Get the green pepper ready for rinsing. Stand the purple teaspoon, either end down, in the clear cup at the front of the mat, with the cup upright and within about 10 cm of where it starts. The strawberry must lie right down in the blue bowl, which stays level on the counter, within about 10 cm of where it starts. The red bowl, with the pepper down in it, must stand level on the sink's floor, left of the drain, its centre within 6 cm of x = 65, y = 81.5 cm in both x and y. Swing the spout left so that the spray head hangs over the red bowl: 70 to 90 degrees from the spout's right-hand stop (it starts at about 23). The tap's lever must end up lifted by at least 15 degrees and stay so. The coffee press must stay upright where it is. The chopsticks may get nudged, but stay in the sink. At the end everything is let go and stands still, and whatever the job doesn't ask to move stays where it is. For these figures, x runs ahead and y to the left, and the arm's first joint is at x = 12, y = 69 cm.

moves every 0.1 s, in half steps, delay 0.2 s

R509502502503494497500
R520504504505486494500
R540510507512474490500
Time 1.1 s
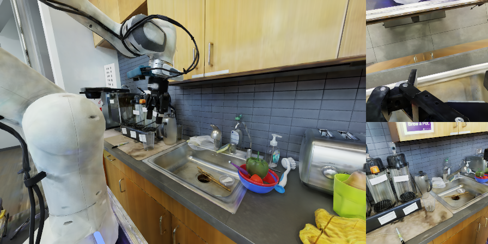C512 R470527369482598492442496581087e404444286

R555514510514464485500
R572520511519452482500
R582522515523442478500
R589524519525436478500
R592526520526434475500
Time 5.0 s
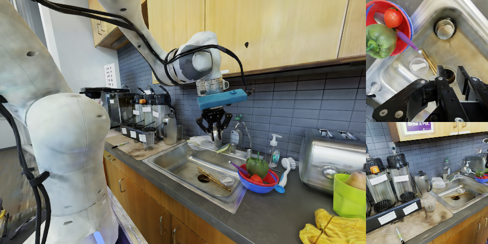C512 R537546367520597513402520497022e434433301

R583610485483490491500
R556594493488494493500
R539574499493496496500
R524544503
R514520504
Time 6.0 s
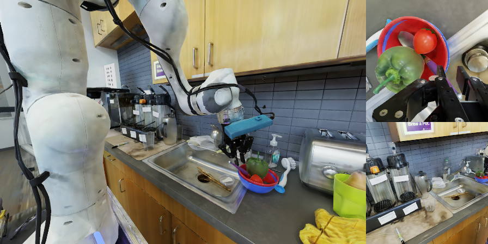C512 R554567363526597503404526487022e455433325

R494500502
R494500502
R496500501
R496500501
R496500501
R496500499
R496500499
R496500499
R498504494500494500500
R498508488500486500500
R503518482500480500500
R507528475500474500500
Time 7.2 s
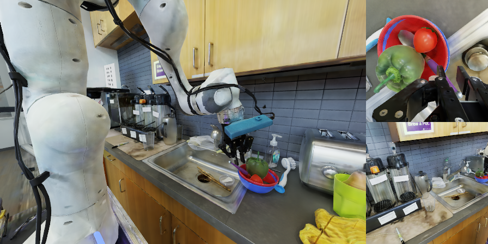C512 R554567364526597504404526486022e455433325

R513540475498480499500
R520550477498488499500
R522556483496494499500
R522558491
R524554495
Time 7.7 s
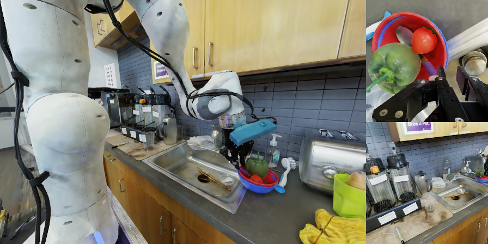C512 R554572362525597509406526476022e457434328

R526548496
R526534496
R524522495
R522512496
R520508496
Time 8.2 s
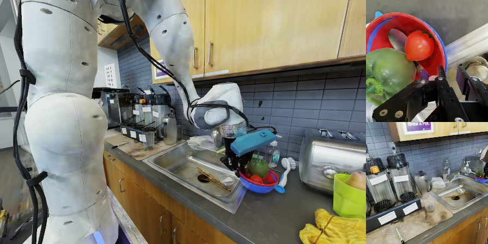C512 R555579362524597508407526475022e462437333

R520506496
R518506497
R516506497
R512506498
R506506500
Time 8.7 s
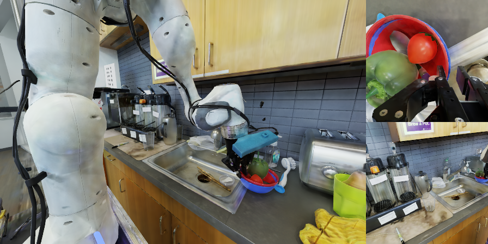C512 R556579361525597508407526475022e463437334

hold
hold
hold
R498496501
R498496501
